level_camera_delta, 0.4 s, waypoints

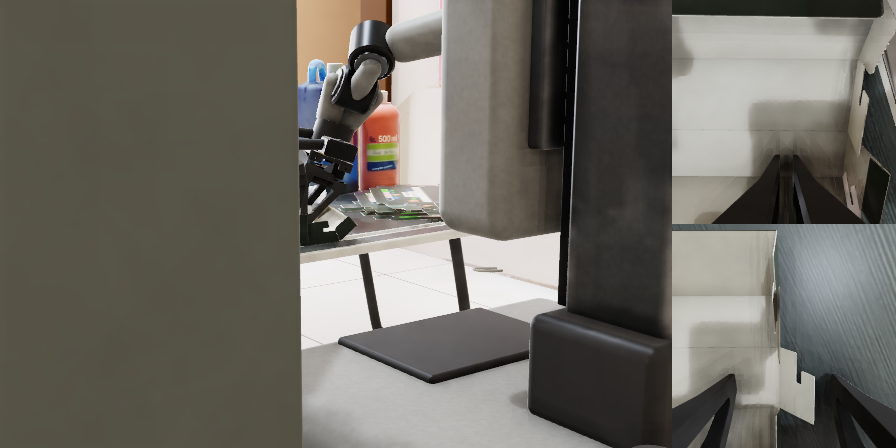R -47 230 1334, -35 93 -7, -22 -1 98, 59. L -65 232 1200, 17 98 5, 23 1 -97, 8. Camera 247, 0 18 98, 100 0 0

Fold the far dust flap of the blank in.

R502494498495499515485 L501505499500500500499
